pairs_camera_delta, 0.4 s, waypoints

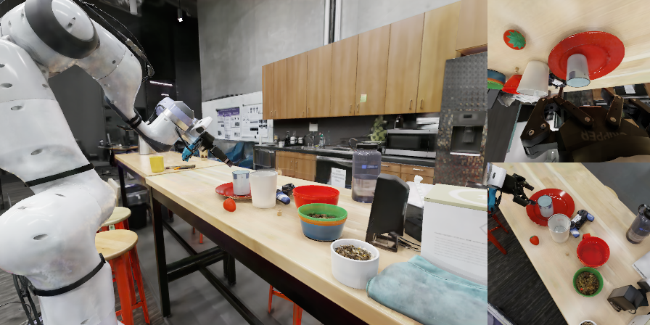R -55 6 953, 71 64 29, -25 -14 96, 88. Camera 289, -4 -99 -16

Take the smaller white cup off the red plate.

position x=+49 y=+64 z=+21 rotation rx=+0.0 ry=-0.3 rz=-0.4
